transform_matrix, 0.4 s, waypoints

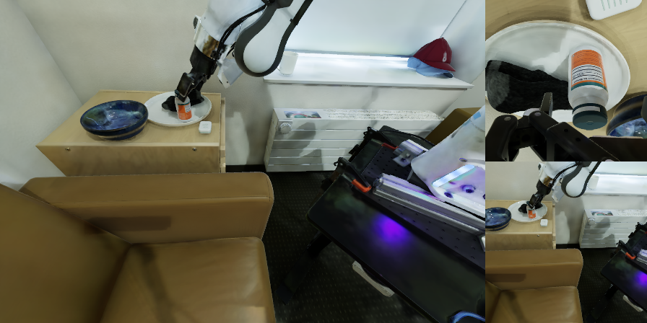R 675 305 76, 46 23 -86, -42 91 2, 88. Camera 157 572 353, 47 -50 -72, -69 -73 5
matrix: -0.779 -0.422 0.463 0.675 -0.353 0.906 0.231 0.305 -0.517 0.017 -0.856 0.076; gripper: 0.088

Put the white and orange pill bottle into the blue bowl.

matrix: -0.773 -0.418 0.477 0.701 -0.354 0.908 0.224 0.314 -0.527 0.004 -0.850 0.043
